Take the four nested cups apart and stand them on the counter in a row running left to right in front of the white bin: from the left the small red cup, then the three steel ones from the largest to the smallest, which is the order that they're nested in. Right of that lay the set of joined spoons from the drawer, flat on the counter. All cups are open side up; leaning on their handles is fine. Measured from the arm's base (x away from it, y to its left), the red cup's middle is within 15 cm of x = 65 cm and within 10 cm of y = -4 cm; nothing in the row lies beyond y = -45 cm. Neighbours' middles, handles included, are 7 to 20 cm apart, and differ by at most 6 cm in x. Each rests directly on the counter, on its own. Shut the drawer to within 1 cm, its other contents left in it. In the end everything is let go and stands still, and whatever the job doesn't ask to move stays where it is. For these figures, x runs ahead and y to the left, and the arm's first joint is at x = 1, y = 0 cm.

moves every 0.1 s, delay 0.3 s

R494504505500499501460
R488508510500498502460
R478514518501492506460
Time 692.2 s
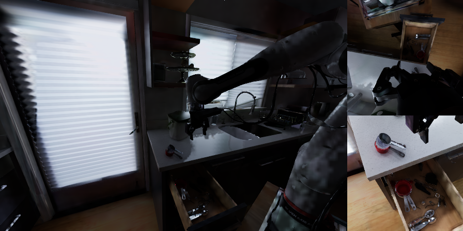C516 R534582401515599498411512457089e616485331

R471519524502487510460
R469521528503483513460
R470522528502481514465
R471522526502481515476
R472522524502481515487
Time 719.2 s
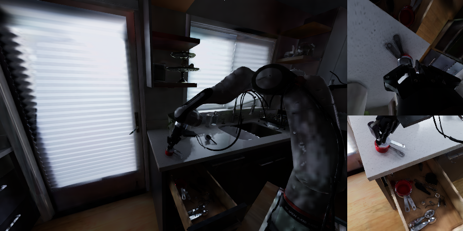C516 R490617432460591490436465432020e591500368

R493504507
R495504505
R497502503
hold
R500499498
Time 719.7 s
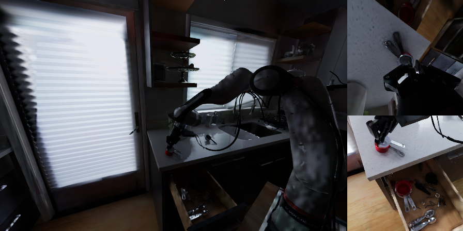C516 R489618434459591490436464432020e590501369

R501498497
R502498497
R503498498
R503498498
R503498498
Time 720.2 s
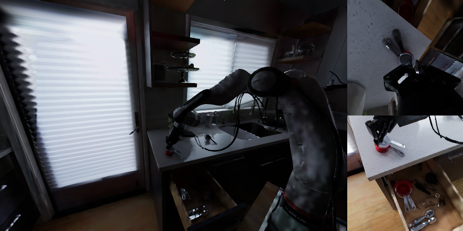C516 R488618435459591490436464432020e590502370

R503498498
R503498498
R503498498
R503499498
R503499498
R503500499
R503501499
R503501499
R502501499
hold
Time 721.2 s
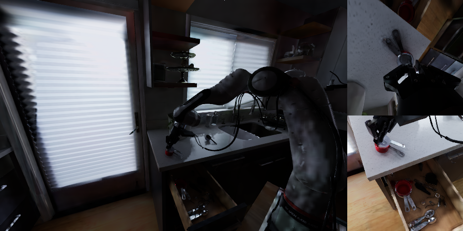C516 R488618434459591489437463432020e590502370

hold
hold
hold
R500500501501500500480
R500500501501500500480
R500500501501500500483
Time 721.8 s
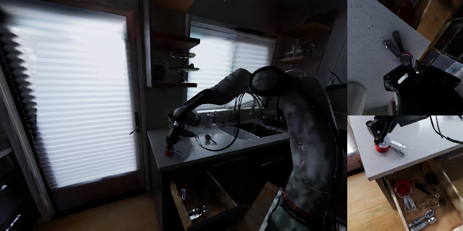C516 R488618434459591489437464432020e590501370

R499501501501500500494
hold
hold
hold
hold
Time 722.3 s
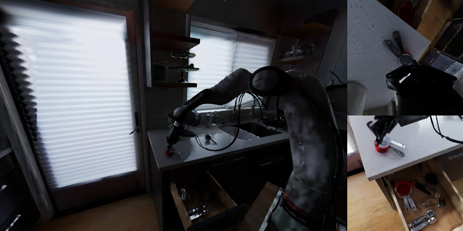C516 R488618434459591490436464432004e590501370

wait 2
R501497501
R503493502
R508484503
R512477503
R516469503
R519465501
R516473499
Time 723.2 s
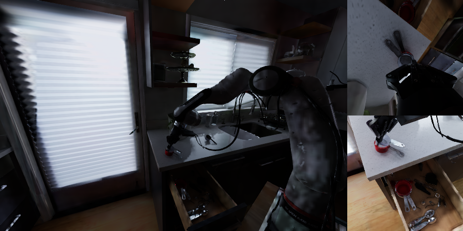C516 R489616435459591491436464432004e591501369

R513483497498499499496
R509493496497499498496
R507499496497499498496
R505500497497499498496
R505500498498499499496
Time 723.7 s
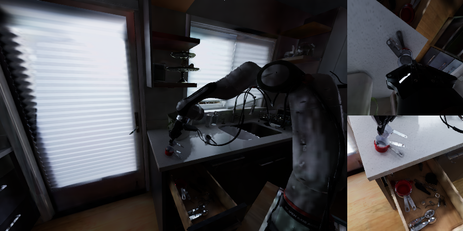C516 R492607436458591493436465431004e595497365

R504499499
R502498500
R500498499
R499498499
R498498499
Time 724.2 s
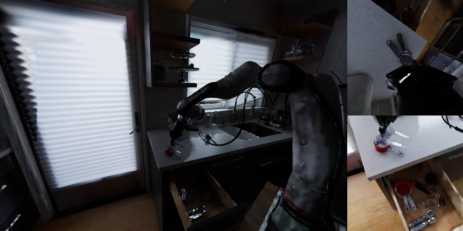C516 R494607436459591490436464432004e595497365

R498499499
hold
hold
hold
hold
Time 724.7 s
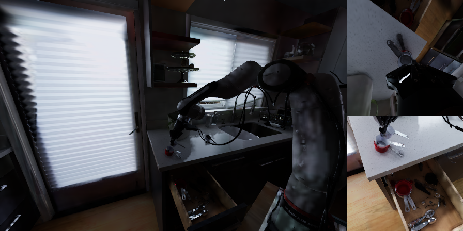C516 R494607435459591490437464432004e596496365

R507499507
R514498512
R526497520500502499497
R534496525500504499497
R536496526500506499497
R539497526501510498497
R540499525502513498497
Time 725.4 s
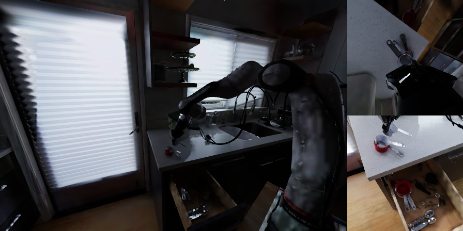C516 R499606440460591491435464433004e597496365

R538500522502514497497
R538501523503517497497
R538502525504519497497
R536503525504519497497
R537505526504520497497
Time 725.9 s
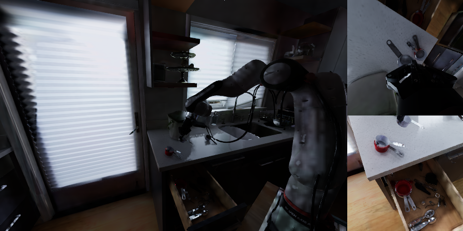C516 R512605450461592496428466440004e601495365

R538506527504521497497
R536506526504520498497
R537506526504520498497
R538506527504520498497
R536505526504519498497
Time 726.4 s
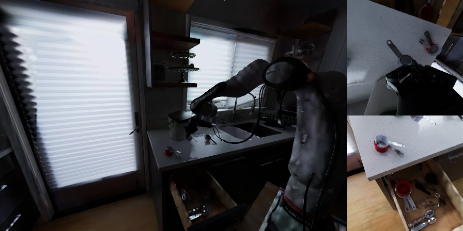C516 R527607460465593508414472457004e603494364

R536506526504519498497
R537508527504520498497
R534508526504519498497
R534513527504518498497
R532517526504516498497
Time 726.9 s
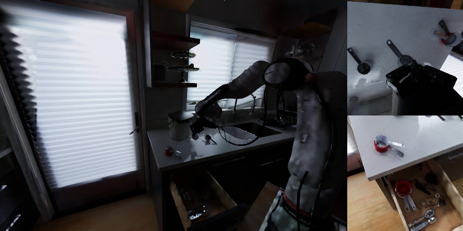C516 R541609470471594517406476475004e605493365

R528521526503515498497
R521520522503512499497
R513522517503508499497
R507522513503506500497
R503522511502504500497
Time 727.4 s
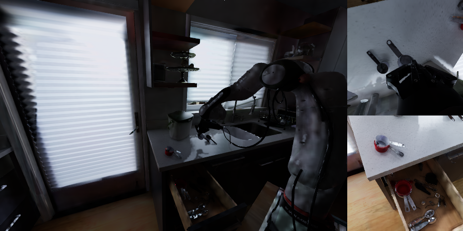C516 R554613477477594524403479492004e605494367

R502520509502504500497
R501518509502503500497
R500515509502503501497
R500514509502503501497
R499513509502503501497
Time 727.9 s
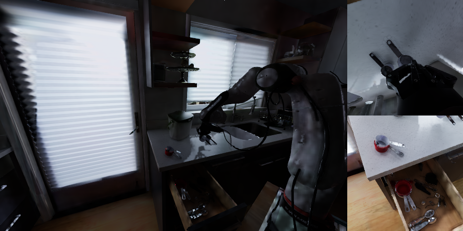C516 R557620479479595525402480494004e604496371

R498514508502502501497
R497511508502502502497
R496508508502502502497
R496506507502502502497
R496504507502502502497
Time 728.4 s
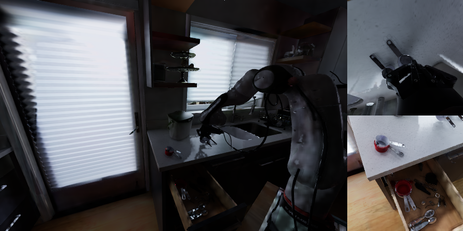C516 R558623480480595525402481495004e604498372

R495504507502502502497
R495504507502502502497
R496504506
R497503505
R498502504
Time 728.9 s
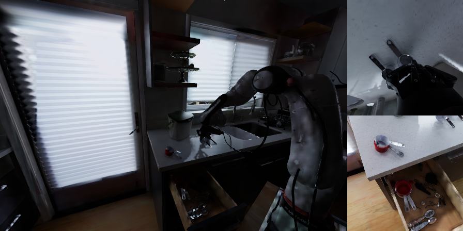C516 R558624480479594526402480496004e603498373

R499501502
hold
hold
hold
hold
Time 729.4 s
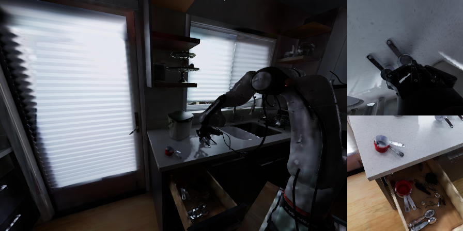C516 R557624482479594527402479497004e603499374

R500501499500500500517
R500501499500500500517
R500501499500500500516
R500499499500500500505
R499498499
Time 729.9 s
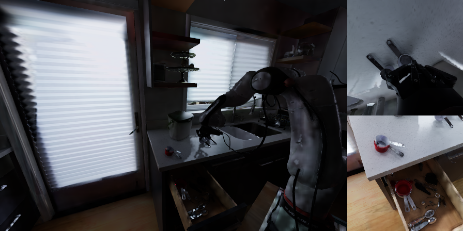C516 R557625482479594527402479497015e603499374

R499497500
R499497500
R500497499
R500497499
R500498499
R500498499
R500498498
R501498498
R501498498
R501499498
R501500498
R501500498
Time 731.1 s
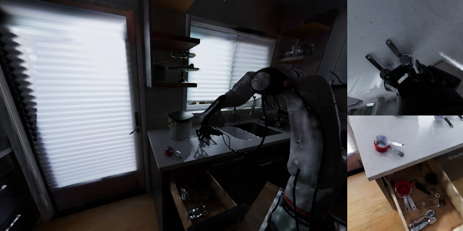C516 R557625482479594527402479496020e603499374

R501501498
R501501498
R501501498
R501501498
R501500498
R501500498
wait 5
R502491497
R505482495
R499467485500496499500
R493455475500493499500
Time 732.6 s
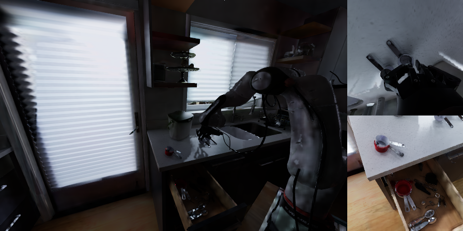C516 R557624481479594527402479496020e603498373

R482459468501487498500
R474468464501483498500
R475481469501483497500
R472491472501481497500
R470497474501479497500
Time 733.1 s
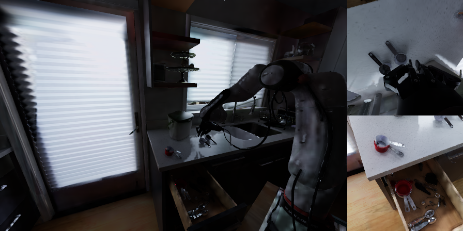C516 R552611474476594525403478488020e606494366

R473499479502481497500
R470499479502481498500
R466499479502480498500
R469499481501482498500
R466499481501481498500
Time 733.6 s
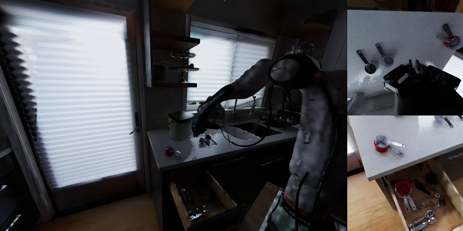C516 R541609464473594519407480469020e606491360

R463498481501480499500
R466498485501481499500
R463498485501481499500
R460499485501480499500
R463500488501482500500
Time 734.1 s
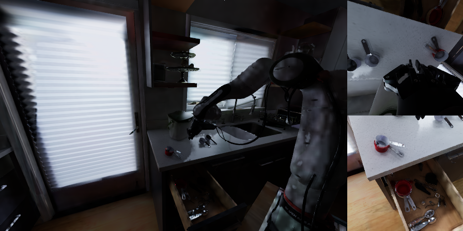C516 R528609453472595513417482447020e604491359

R460501488501481500500
R458503488501480500500
R460504491501482500500
R457505489501482499500
R457505489500482499500
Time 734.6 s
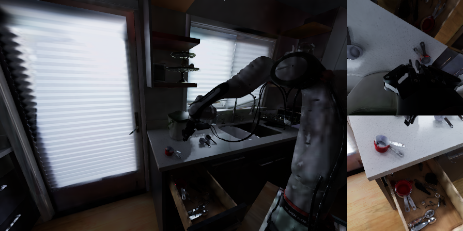C516 R518607445471595507429483432020e602491358

R459505490501482499500
R468505498501486499500
R473505501502490499500
R476505503501494499500
R477505503501495500500
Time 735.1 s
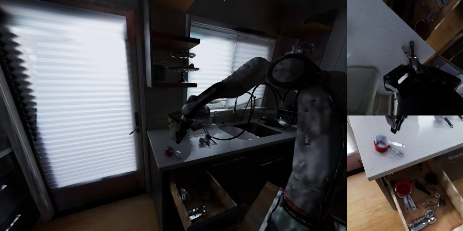C516 R504607435470595500445483418020e599493359

R478505502501496500500
R480505503502497500500
R482504505502497499500
R483504506
R483504506
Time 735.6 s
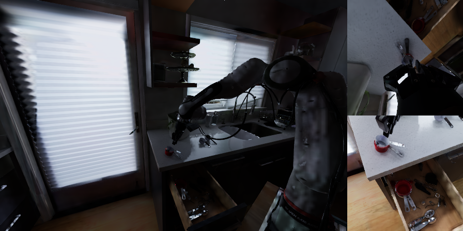C516 R498608432470595498450483415020e596494361

R483504506
R485505506
R487505507
R489505509
R491504510
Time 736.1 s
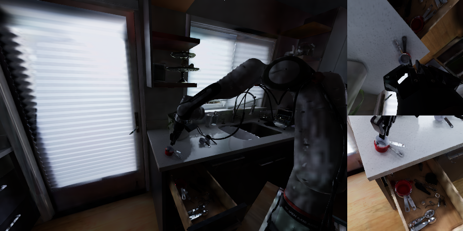C516 R495607430471596498452484414020e595495361

R491504511
R492504510
R492504510
R493504509
R494504507
R497502504
